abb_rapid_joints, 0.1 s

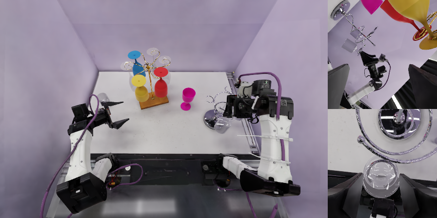R joints -10 65 86 -82 -11 -8, 207 -311 277, 51 11 -85, 5 -99 -10, 56. L joints 22 54 41 -37 64 -86, 240 222 250, 60 -72 -34, 68 24 69, 91. Camera -110 11 858, 51 0 -86, 0 -100 0
T_ROB_R: MoveAbsJ [-9.7,65.2,85.9,-81.7,-11.1,-7.7], vmax, fine, tool0;
T_ROB_R: g_MoveTo 56.3;
T_ROB_L: MoveAbsJ [21.9,53.7,41.0,-37.1,63.6,-86.2], vmax, fine, tool0;
T_ROB_L: g_MoveTo 90.8;

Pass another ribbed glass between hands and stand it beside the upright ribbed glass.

T_ROB_R: MoveAbsJ [-9.7,64.2,86.9,-81.1,-11.1,-7.2], vmax, fine, tool0;
T_ROB_R: g_MoveTo 45.4;
